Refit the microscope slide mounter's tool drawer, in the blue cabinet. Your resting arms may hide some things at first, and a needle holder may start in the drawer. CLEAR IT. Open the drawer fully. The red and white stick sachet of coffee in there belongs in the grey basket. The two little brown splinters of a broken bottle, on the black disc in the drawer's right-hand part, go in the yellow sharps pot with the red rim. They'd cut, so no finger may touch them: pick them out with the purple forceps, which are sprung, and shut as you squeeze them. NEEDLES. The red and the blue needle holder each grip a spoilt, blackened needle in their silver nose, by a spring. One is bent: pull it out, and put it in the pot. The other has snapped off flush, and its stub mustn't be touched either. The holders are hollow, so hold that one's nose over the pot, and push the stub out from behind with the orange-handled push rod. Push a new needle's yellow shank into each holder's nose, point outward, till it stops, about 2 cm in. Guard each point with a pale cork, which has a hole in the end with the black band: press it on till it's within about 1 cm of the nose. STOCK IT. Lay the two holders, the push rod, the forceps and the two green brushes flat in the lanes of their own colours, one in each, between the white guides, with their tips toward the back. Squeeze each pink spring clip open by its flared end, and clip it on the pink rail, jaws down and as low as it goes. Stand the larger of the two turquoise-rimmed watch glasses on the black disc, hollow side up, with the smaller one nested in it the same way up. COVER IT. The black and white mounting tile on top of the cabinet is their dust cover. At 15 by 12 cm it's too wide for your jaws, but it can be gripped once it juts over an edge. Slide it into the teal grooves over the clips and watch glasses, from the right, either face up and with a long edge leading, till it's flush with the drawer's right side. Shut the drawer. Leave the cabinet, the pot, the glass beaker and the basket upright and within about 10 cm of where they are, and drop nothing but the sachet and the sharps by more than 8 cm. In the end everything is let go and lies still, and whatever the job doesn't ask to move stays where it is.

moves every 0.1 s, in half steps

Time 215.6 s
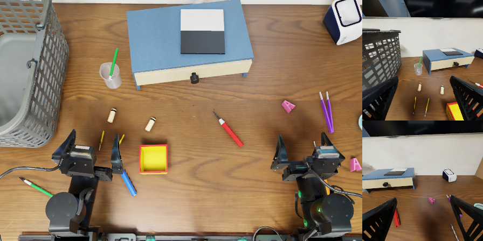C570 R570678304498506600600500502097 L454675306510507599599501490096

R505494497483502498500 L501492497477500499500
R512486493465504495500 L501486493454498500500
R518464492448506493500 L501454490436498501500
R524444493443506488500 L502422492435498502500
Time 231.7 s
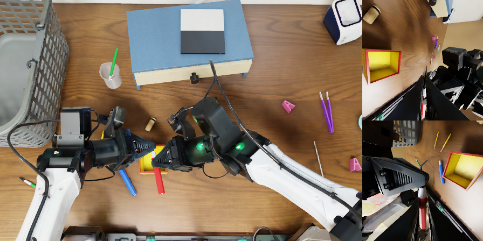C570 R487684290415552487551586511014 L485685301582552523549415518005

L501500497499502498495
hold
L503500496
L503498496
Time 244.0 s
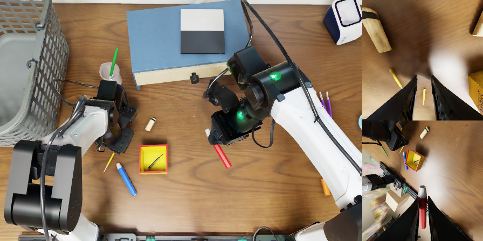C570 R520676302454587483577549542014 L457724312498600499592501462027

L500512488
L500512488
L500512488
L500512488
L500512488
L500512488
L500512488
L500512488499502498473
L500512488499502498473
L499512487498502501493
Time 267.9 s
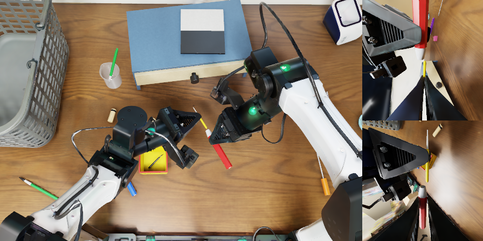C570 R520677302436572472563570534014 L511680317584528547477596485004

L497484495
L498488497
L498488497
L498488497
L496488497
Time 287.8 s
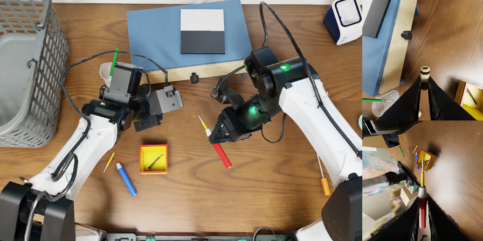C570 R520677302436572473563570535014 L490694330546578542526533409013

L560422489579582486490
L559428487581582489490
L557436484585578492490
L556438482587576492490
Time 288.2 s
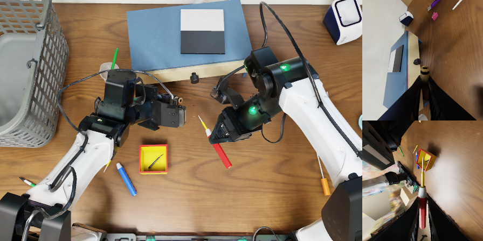C570 R520677302436572473563570535014 L498687332568554550498570428013

L551442469587572495490
L546446460587568499490
L536456457576558501490
L528462457565548502490
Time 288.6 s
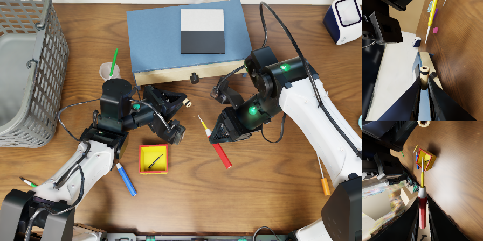C570 R520677302436572473563570535014 L503681329583532547482593469013

L518472467541534500490
L512480477522522499490
L508482486511514499490
L506484490506508499490
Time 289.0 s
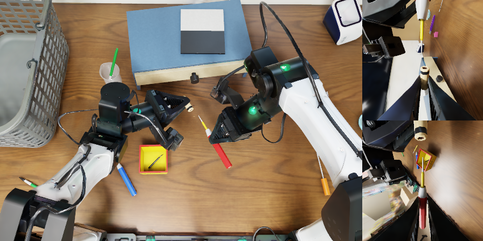C570 R520677302436572473563570535014 L504680326587527542479596482013

L505484493505506497490
L505484493503506498490
L503486494
L503486496
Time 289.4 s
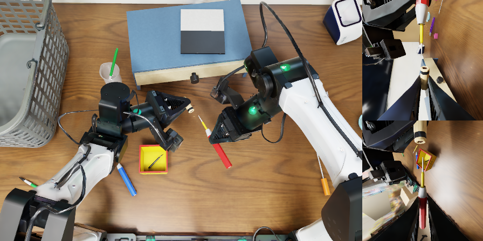C570 R520677302436572473563570535014 L505680326588527540478596483013

L502486499
L500486500
L501488502
L501492502
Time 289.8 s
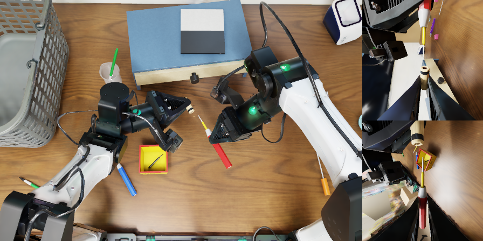C570 R520677302436572473563570535014 L505679325588526540479596484013

L500494504
L500494504
L500494504
L502494503
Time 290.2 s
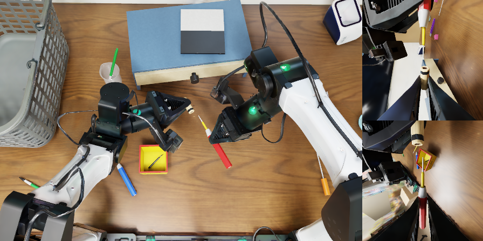C570 R520677302436572473563570535014 L505679325588526540479596484013

L500494504
L502494503
L501496502
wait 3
L503500498
L510500497
L513502495
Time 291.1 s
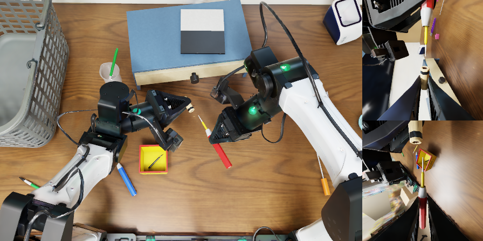C570 R520677302436572473563570535014 L505678325588526540479596485013

L515502494
L516504491
L514506492
L510508494
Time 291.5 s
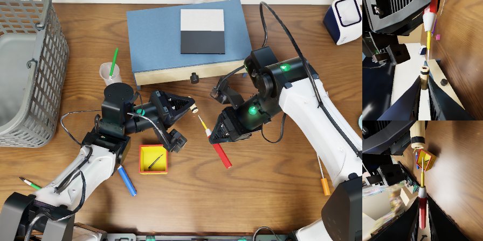C570 R520677302436572473563570535014 L507678325588525540479597486013

L506510494
L502510495
L502510495
L502510495
L502510495
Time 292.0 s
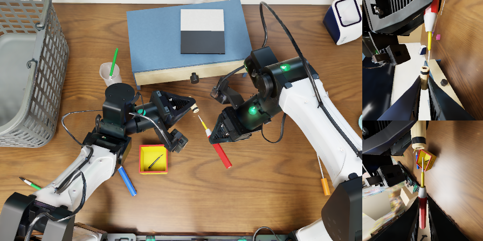C570 R520677302436572473563570535014 L508677325588525541479597486013

L502510495
L502512495
L499512494
L499510494
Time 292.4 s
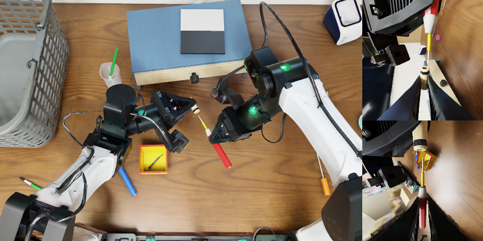C570 R520677302436572473563570535014 L508678324588525541479597485013

L500506496
L499504498
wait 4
L503500496
L503500494
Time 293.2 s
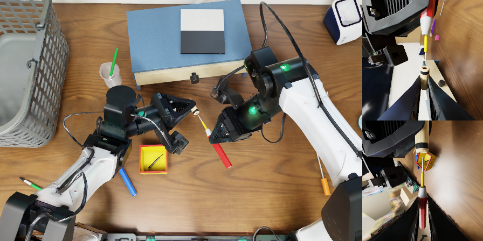C570 R520677302436572473563570535014 L508679324588526540479596484013

L507498492
L507496492
L507496492
L505498493
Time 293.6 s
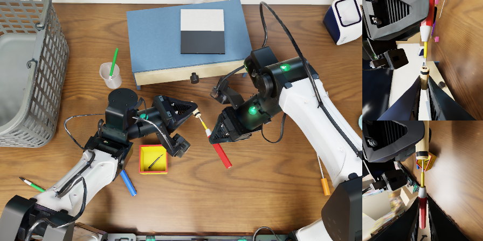C570 R520677302436572473563570535014 L509679322588526540479596484013

L507498492
L507498492
L504498495
hold
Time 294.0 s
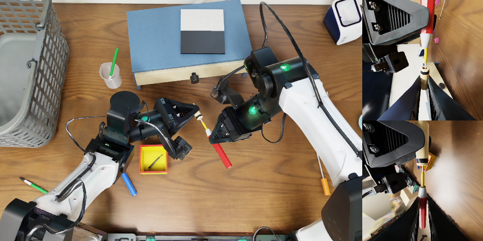C570 R520677302436572473563570535014 L510679321588526540479596484013

hold
hold
L503500494502502499490
L507500487503506501490
L510500481
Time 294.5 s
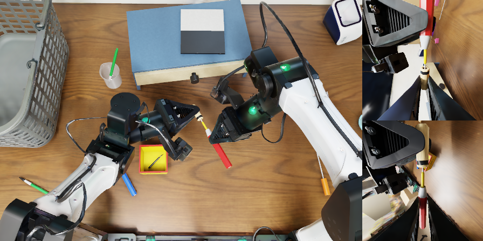C570 R520677302436572473563570535014 L510679320588526540479597485013

L514498476
L514502472
L513504474
L513502474
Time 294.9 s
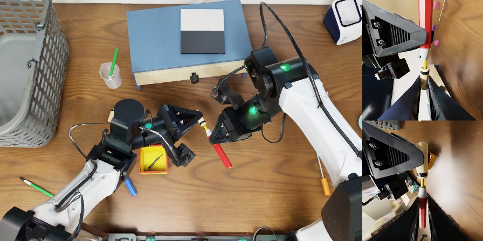C570 R520677302436572472563570534014 L512679316588526540478597486013

L517502470
L512500480
L508500486
L509500488
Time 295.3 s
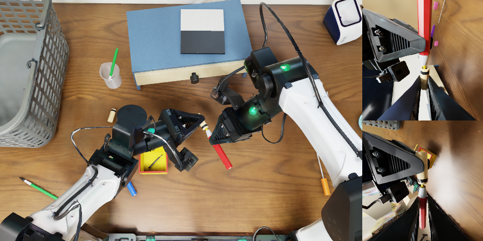C570 R520677302436572472563570534014 L513679315587526541478596486013

L509500488499506498490
L509500488499506498490
L508500486499506498490
L507500487499506498490
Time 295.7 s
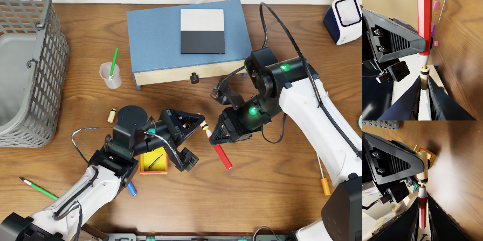C570 R520677302436572472563570534014 L513679315587526542478596486013

L507500487499508498490
L508500489499508498490
L508500489499506498490
L506500490499506498490
L506500490499506498490
L506500490497506499490
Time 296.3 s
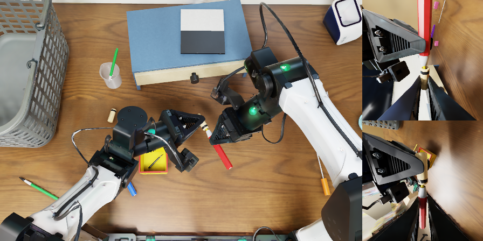C570 R520677301436572472563570534014 L513679314587526542478597486013

L506500490500506500490
L505500493
L505500493
L505500493
L505500493
L505500493
L505500493
L505500493
L505500493
L505500493
L503500496
L500500500
L500500500500506500518
L500500500500504500518
L499500503500504500513
R502500495 L484504529502486503500
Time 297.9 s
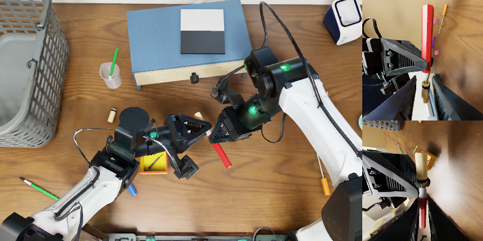C570 R520677302436572473563570535014 L516678309593523529480597487030

R502500495 L478506542503480505500
R502500495 L476508548504476507500
L477508545504476507500
L479506544504478507500
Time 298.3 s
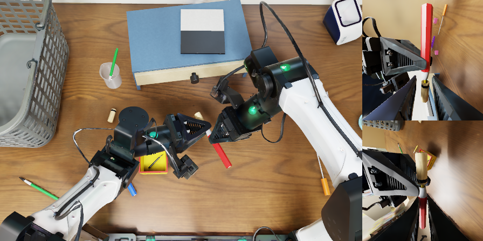C570 R520677302436572473563570535014 L515678310592524531479597486030

L484504537504480507500
L491500528503486505500
L494494522504490503500
L496492514504494500500
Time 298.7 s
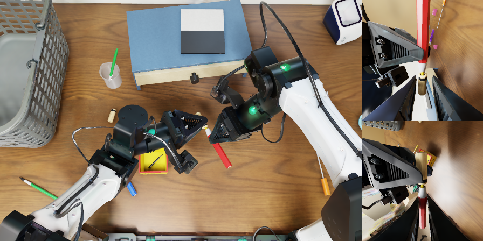C570 R520677302436572473563570535014 L514679313589526537478596486030

L499494507
L501496502
L502496499
L502494499
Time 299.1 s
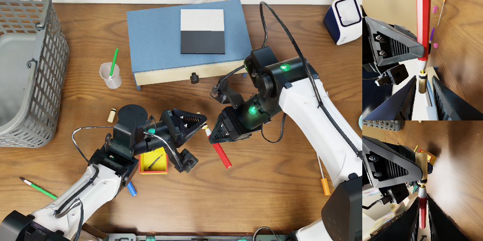C570 R520677302436572473563570535014 L513679314588526539478596486030

L502496499
L502496499
hold
hold
hold
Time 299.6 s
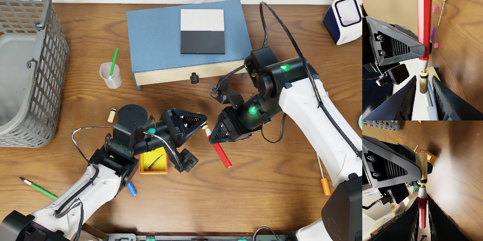C570 R520677302436572473563570535014 L514679314589526539478597486030

L475494496485494497522
L446490494470486496522
L454492512444470490510
L483492530427458484500
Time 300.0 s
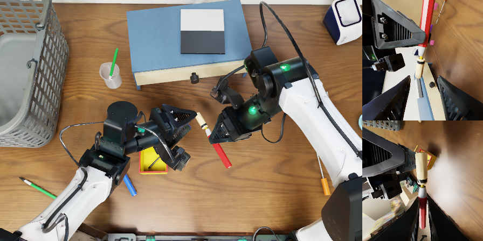C570 R520677302436572473563570535014 L507679315585533542480592467051

R532506505506506485490 L505510550412444483500
R564512508510514474490 L508530560403432483500
R613518513519522453490 L510544559403422483500
R648522515527530437490 L506546556406414484500
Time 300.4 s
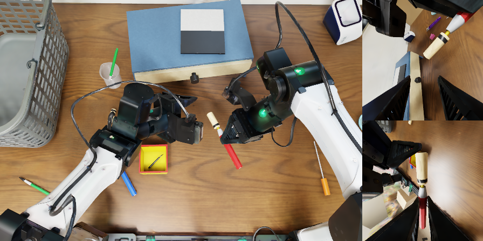C570 R529677302443580481573560534014 L510683323573550547502567426051

R670524513528534427490 L504546553411406484500
R680522507527536421490 L502546552416400485500
R678518499522536421490 L500544548423394486500
R676512491518536421490 L496544546430388486500
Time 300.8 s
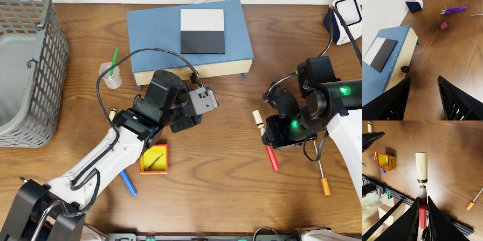C570 R553678302471596503593528525014 L512689331553569550542529414051

R646506487511532434490 L494540542442382487500
R623502486507526443490 L492540539449378487500
R581504493504518461490 L491536533462372489500
R552504498501510474490 L488532532472368491500
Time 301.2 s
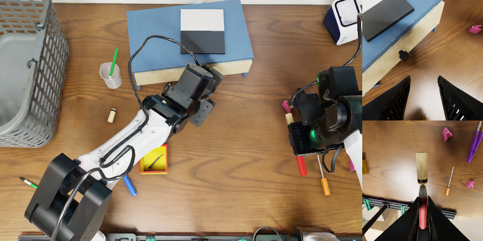C570 R567677299493599509599506515014 L514696336526583550583507445051

R532504500499506482490 L488522527486372492500
R526504501499506487490 L485514527500378491500
R522504502499506489490 L484506520508398493500
R520504503499504489490 L484502516513418495500
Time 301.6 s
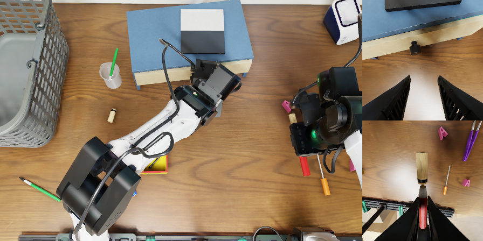C570 R569677299497600509599502513014 L515699339501585552600502495051

R515504503500504491490 L484500512512444498500
R510504501 L485500506509466500500
R506502499 L487500501505482504500
L489502497503490505500
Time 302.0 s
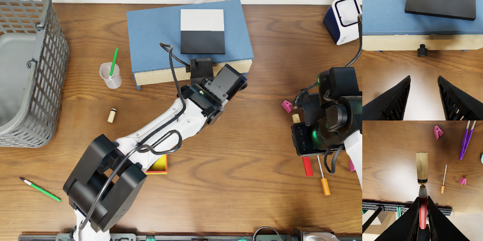C570 R571678299500600509599499512014 L514698341494583555599499512051

L492504498501494506500
L491506496501494506500
L494506497501496506500
L496504497
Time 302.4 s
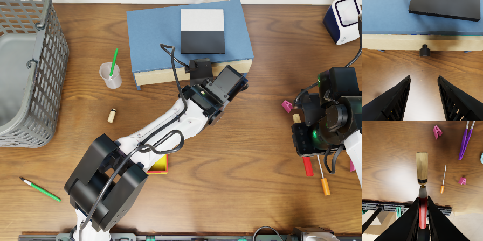C570 R571678299501600509599498512014 L513698341491583555599501515051

L496502497
L499502498
hold
hold
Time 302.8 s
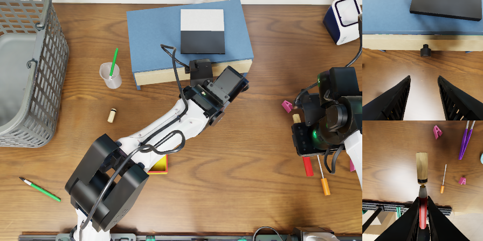C570 R571678299501600509599498512014 L513699341490583556599502515051

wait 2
L499516531
L499532563
L497538573
L489532570
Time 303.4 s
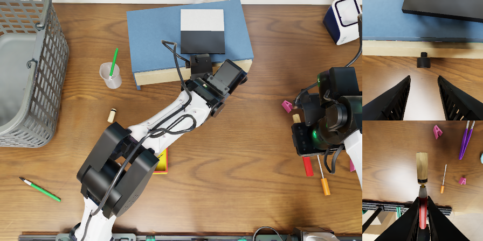C570 R571678299501600509599498512014 L512704348488583555598503517051

L493518557
L501512550500506496500
L502506536500506496500
L503502521500506496500
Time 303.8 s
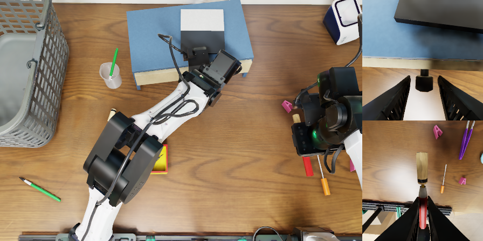C570 R571678299501600509599498512014 L511707354488583555599503517051

L502496512501504497500
L503494510
L502494508
L501494506
L501494506501504497461
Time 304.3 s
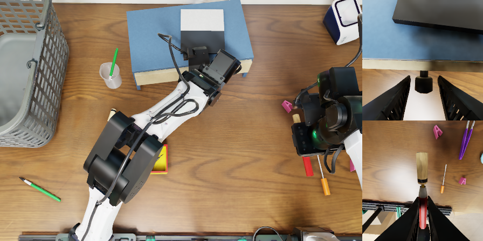C570 R571678299501600509599498512014 L512707354488583555599503516041

L501494506501504497461
L501496506501502497482
L503496505500504496489
L503496505500504496489
L503496505500504496489
L503496505
L503496505
L503494505
L504494507
L503496505
L503496505
L503494505
L503496505
L503496505
L503496505
L503496505
L503496505
L503496505
L508496473
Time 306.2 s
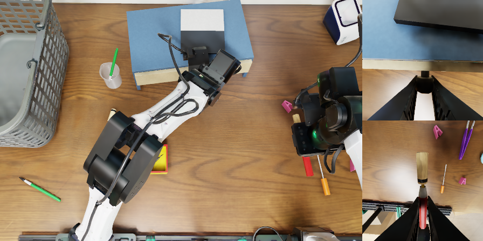C570 R571678299501600509599498512014 L511707354488583555599504516024

L512496440
L514496403
L517496371
L519494359
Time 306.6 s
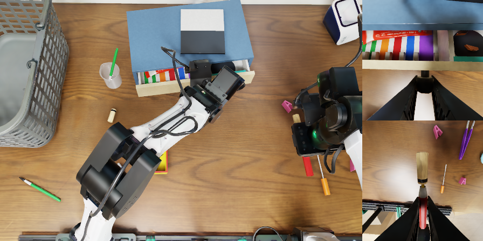C570 R571678299501600509599498512014 L513707343489582556599503515024

L519494359
L522494359
L522492359
L519492379
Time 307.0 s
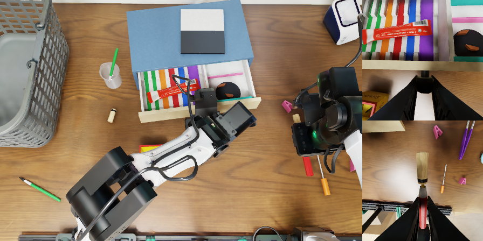C570 R571678299501600509599498512014 L515707323488582556599504516024

L518492401
L514492423
L512492436
L509492451
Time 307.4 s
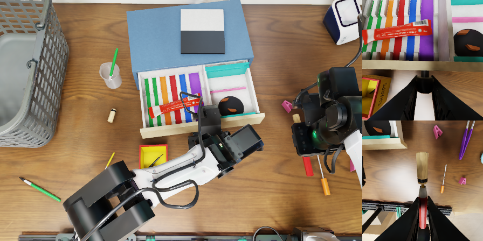C570 R571678299501600509599498512014 L517707314487582555599505516024

L508492466
L506492474
L507492475
L507492475
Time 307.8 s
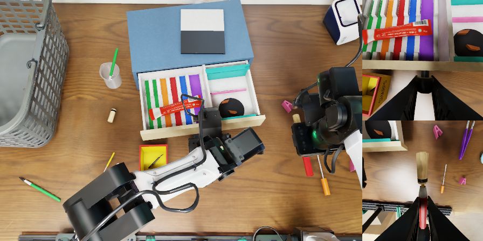C570 R571678299501600509599498512014 L517707313487582555599505516024

L507492475
L505492481499500494527
L505492488500500496527
L500494496501500497516
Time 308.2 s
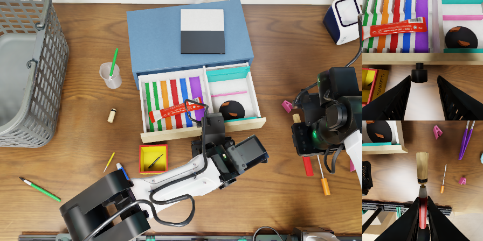C570 R571678299501600509599498512014 L520706309492583555599501514050

L486502508
L483506510500496504500
L489504509
L490502510
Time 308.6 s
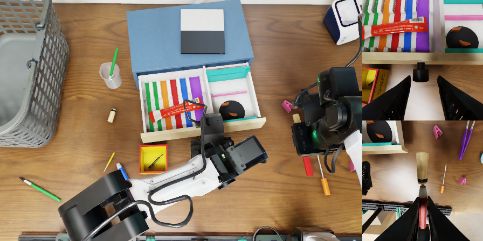C570 R571678299501600509599498512014 L519706309491583555599501514050

L492504507
L494502506
L497502502
L497502502
hold
